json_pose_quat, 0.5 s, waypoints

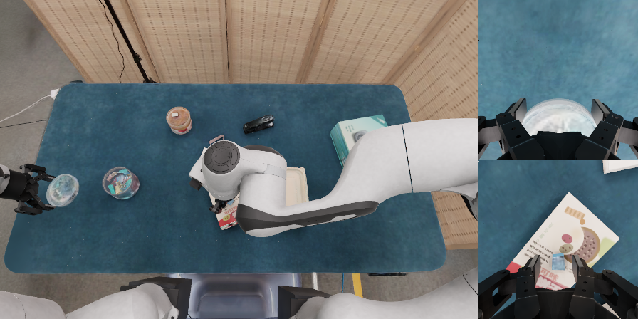R 327 46 82, 0 1 -100, 90 -43 -1, 41. L 304 587 73, 7 -25 -97, 96 26 0, 79. Camera 146 3 855, 37 2 -93, 7 -100 1
{"right": {"position": [0.327, 0.046, 0.082], "rotation": [0.004, -0.846, -0.533, 0.000], "gripper": 0.041}, "left": {"position": [0.304, 0.587, 0.073], "rotation": [0.106, 0.602, 0.788, -0.078], "gripper": 0.079}}

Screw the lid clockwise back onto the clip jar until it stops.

{"right": {"position": [0.322, 0.114, 0.109], "rotation": [0.030, -0.850, -0.523, -0.050], "gripper": 0.085}, "left": {"gripper": 0.065}}
